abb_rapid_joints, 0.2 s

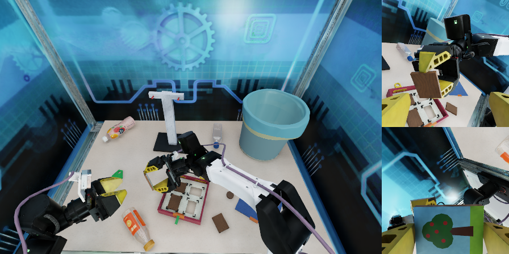R joints 38 104 78 -14 -62 87, 259 88 232, -27 92 -30, -46 -39 -79, 61. L joints -4 27 24 2 51 -31, 201 160 290, 58 -81 -2, -69 -51 51, 76. Camera -42 -63 807, 69 3 -72, 2 -100 -1
T_ROB_R: MoveAbsJ [37.9,104.3,78.1,-14.4,-61.9,86.7], vmax, fine, tool0;
T_ROB_R: g_MoveTo 60.8;
T_ROB_L: MoveAbsJ [-3.6,26.7,23.9,2.1,51.0,-30.7], vmax, fine, tool0;
T_ROB_L: g_MoveTo 75.6;

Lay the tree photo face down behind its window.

T_ROB_R: MoveAbsJ [39.9,101.5,77.5,-5.0,-64.7,94.1], vmax, fine, tool0;
T_ROB_R: g_MoveTo 20.6;
T_ROB_L: g_MoveTo 75.3;
